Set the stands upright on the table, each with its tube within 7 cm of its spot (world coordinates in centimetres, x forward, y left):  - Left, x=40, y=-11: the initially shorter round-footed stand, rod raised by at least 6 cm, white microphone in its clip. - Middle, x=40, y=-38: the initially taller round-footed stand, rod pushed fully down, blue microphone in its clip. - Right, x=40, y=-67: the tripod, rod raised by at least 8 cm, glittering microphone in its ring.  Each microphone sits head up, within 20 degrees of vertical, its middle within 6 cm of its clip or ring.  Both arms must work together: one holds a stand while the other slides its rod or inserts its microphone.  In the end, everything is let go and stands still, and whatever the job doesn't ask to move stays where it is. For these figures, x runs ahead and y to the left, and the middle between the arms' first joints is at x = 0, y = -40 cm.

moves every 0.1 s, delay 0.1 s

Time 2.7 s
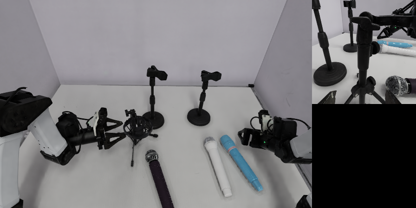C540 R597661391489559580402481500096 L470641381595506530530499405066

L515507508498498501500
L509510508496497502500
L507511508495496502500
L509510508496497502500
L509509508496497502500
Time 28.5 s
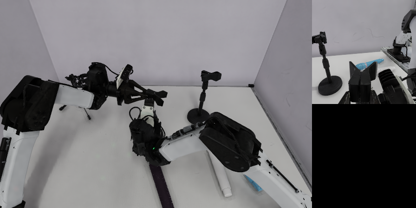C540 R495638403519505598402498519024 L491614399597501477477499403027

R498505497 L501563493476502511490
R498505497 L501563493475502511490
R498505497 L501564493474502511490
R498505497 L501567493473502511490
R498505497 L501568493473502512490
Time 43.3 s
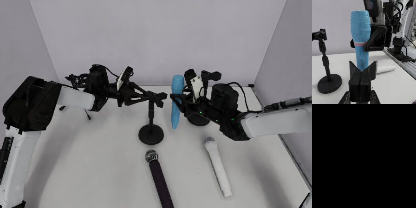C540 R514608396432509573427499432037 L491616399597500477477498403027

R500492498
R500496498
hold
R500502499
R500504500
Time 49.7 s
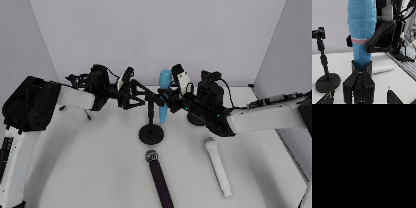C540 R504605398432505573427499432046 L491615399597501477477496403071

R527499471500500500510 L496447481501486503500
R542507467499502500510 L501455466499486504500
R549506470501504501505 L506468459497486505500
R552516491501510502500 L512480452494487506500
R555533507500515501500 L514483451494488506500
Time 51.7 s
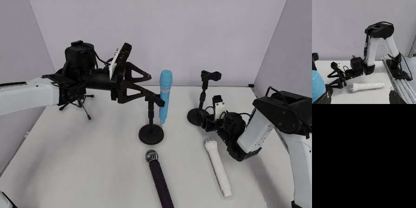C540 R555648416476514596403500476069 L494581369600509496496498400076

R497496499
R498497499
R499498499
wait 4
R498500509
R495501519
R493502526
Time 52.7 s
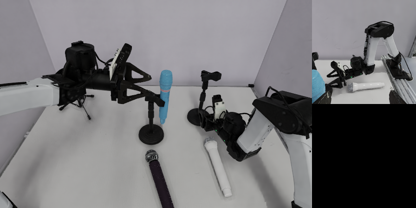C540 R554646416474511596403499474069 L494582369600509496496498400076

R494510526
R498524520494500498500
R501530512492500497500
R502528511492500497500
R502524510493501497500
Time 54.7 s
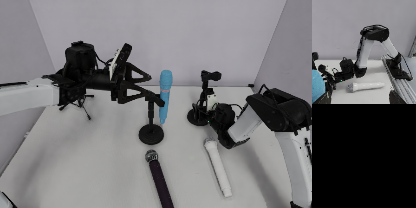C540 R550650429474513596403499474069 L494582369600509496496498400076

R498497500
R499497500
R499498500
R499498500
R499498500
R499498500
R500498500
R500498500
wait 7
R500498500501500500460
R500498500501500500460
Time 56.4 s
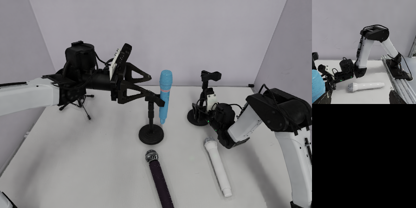C540 R549649429474513596404499473062 L494582369600509496496498400076

R500498500501500500460
R500498500501500500469
R500498500501500500476
R501499500501501500484
R502499500501501500484
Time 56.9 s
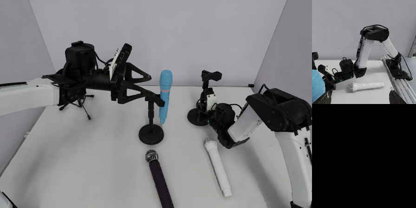C540 R549649429473513595404499472016 L494582369600509496496498400076

R501499500501501500484
R501480500
R501461500
R500444499
R500427499
R493420488506503502490
R493429490509503503490
R489435481510505503490
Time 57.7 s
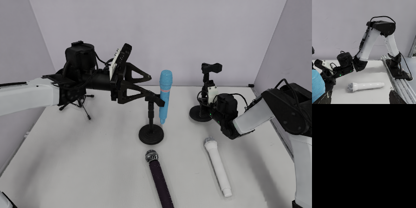C540 R550640428475521594403500474016 L494582369600509496496498400076

R481450471508504503490
R477458461507505503490
R476456458508506504490
R484454472510506506490
R488452474511507507490
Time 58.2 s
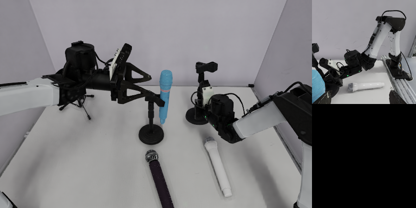C540 R541634415478524594403504476016 L494582369600509496496498400076

R490454473512508507490
R488457465511508507490
R489459472510506507490
R486460471510504508490
R488461471510505508490
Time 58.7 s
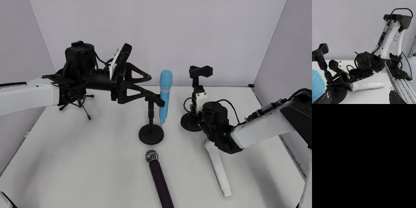C540 R535631404481522596402506479016 L494582369600509496496498400076

R487464464509506508490
R489465472509505508490
R486466470509505509490
R488467470508506509490
R488469464508508508490
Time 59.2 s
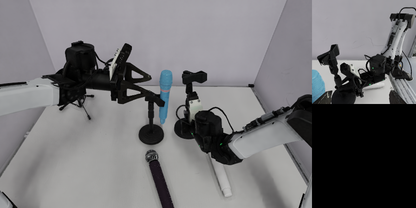C540 R528629392482520596402507480016 L494582369600509496496498400076

R491470472507506508490
R490471471507508509490
R491474471506511508490
R490476468506513507490
R489476473505511507490
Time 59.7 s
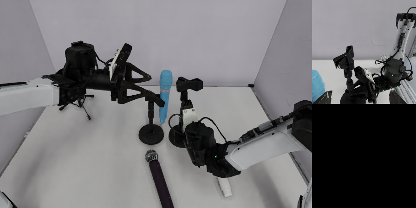C540 R521628380486517598401507485016 L494582369600509496496498400076

R488476479505510508490
R491479486505512508490
R493483487504512507490
R492488486503511505490
R493490486503509504490
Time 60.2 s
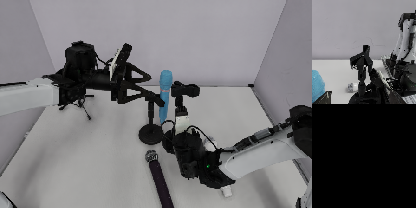C540 R516625372492514599400504492016 L494582369600509496496498400076

R495489489503508504490
R497489492503508504490
R497489492502508503490
R496488492502507503490
R495489491502506503490
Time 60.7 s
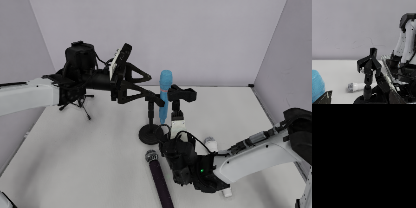C540 R513625368497514599400503496016 L494582369600509496496498400076

R497490493503506503490
R500491495503506502490
R501491497503505502490
R501489498503505502490
R501488498502504502490
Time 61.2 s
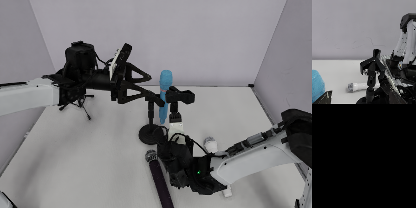C540 R512625367498514599400503498016 L494582369600509496496498400076

R501488498502504502490
R500489498502504502490
R501492498502503502490
R502495499
R502498500
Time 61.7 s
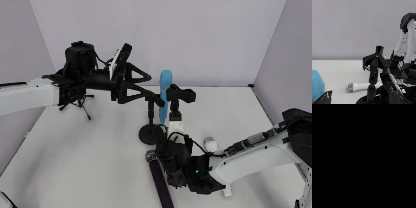C540 R512622366501512599400501501016 L494582369600509496496498400076

hold
hold
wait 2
L508502496500508498500
L515505493500517496500
L523507490499524495500
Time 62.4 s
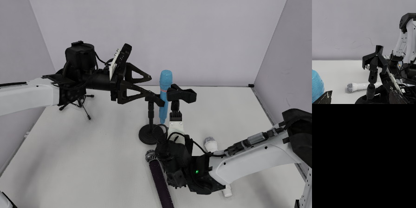C540 R512622366502511599400501502016 L494582369599508493493498400076

L528508490499527494500
L530503484500524494500
L530497481501520494500
L533492480502513495500
L535491482502508496500
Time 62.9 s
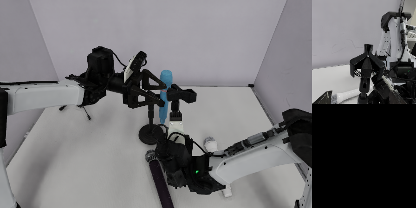C540 R512622366502511599400501502016 L504586365594503467467496406076

L526495489501503498479
L517498497500500499479
L509500505500498500486
L507501504
L507501504
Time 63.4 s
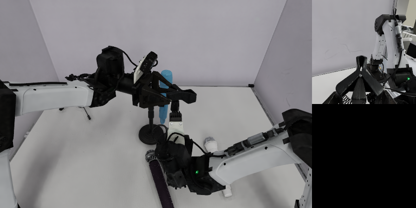C540 R512622366502511599400501502016 L510584360593502463463498407057

L507501504
L503501505499499500485
L499502505499499500485
L495502504499500500472
R499502499499498496490 L494503503499500501481
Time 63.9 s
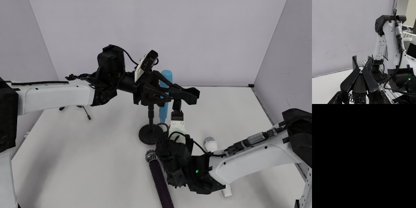C540 R513621366503510599400497503016 L511584361593501462462499407045

R499503499499498495490 L495504503498500501460
R499503499499498495490 L497504501498500501468
R499503499499499495490 L498504501498500501471
R499503499499499495490 L498504501498500501471
R500503499499499495490 L498504501498500501471
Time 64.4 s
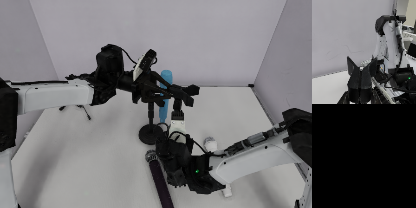C540 R513621366503510599400497503016 L510583362593501462462500407029

R500510498498498492490 L498495501
R501518498496497489490 L498485501
R502525497495497486490 L498476501
R503532496494496484490 L498467501
R504541496492496480490 L498459500
R506550495491495476490 L497453499
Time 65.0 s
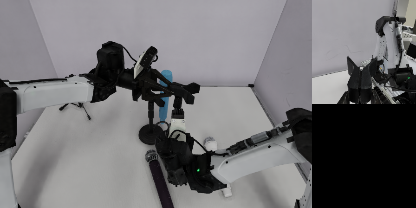C540 R512619366501510599400495502016 L510581363593502462462498407029

R506558495490495473490 L496448498
R507564494490495470490 L495444497501499497490
R508570494489495468490 L494442496502499496490
R509571494489495467490 L493444494503498495490
R510572494489496466490 L492446493504498494490
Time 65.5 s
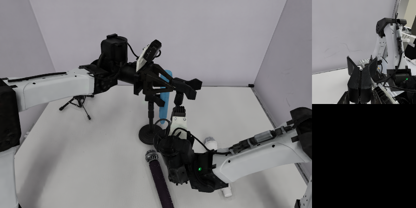C540 R511617366499510600400491500016 L511579364592505461461492408029

R510572494489496466490 L492449493504498494490
R511572494489496466490 L492450493504498493490
R511572494489496466490 L492450492504498493490
R511572494489496466490 L492450492504498493490
R511572494489496466490 L492451492504499493490
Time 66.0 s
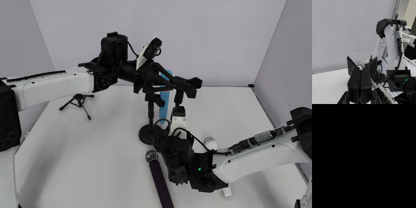C540 R511617366498510599400491499016 L511577364592505461462492408029

R511571494489496466490 L492454492504499493490
R511571494489496466490 L492461491504499494490
R511571494489496466490 L492470492505499495490
R512571494489497467490 L494476492505500495490
R514571495490498467490 L496483493505501496490
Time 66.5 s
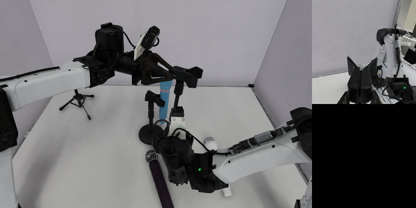C540 R510618366496510599400492497016 L510569364593503464464492407029

R516571496490499467490 L498491495505501497490
R500500500500500500490 L500500500500500500490
L500500500
R500503500
R501513501 L502509502
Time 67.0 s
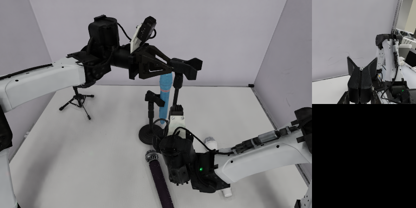C540 R510614365495509599400495496016 L509563363594501465465494406029

R501522502 L504519504498501503490
R501526502497502500490 L505522505498501503490
R501526502497502500490 L505522505498501503490
R501530501496501498490 L506515506498501503490
R501533500496501497490 L506509507498501503490
R501535500496500495490 L507503507498501503490
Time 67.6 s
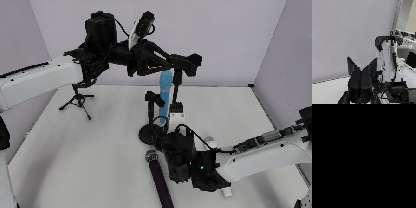C540 R509612365495508600400495495016 L509561363594501466466494406029

R502533500496500495490 L506502507
R502535500495500493490 L505498506
R503537499495500491490 L505496506
R503539499495500490490 L505494506
R503540499495499490490 L505492507
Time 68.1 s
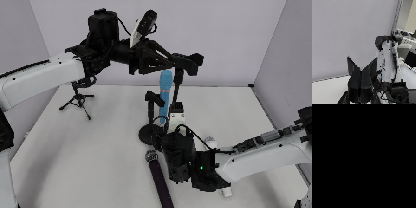C540 R509612365495508600400492495016 L509560363594502465465493407029

R503542499494499489490 L504493507
R503543499494499488490 L504494507
R503543498494499488490 L504497506
R503543498494499488490 L504500506
R503542498494499488490 L504501506
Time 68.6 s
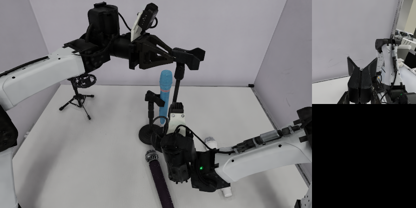C540 R509613365495508600400492495016 L510557364594502465465492407029

R504542499494499488490 L503502506
R504542499494499488490 L503501506
R504542499494499488490 L503501506
R503542498494499488490 L503502505
R503542498494499487490 L502502504
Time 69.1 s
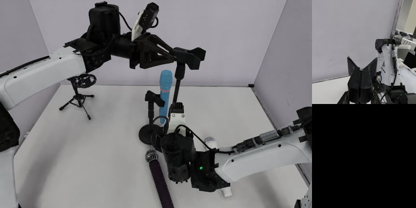C540 R509613365495508600400492496016 L510557364593502464464492407029

R503541498494499487490 L501501504
R503541499494499487490 L501500503
R503540498494499487490 L500500503
R503540498494499487490 L500500502
R503540498495499487490
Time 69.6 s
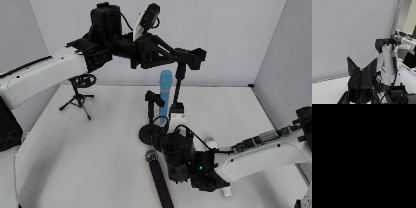C540 R509613366496508600400491496016 L511557365593502464464491407029

R503539498495499487490
R502542498495499487490
R502545498495499487490
R502548498495499487490
R502550498494498487490
R503550498494498486490
R504548497494498486490
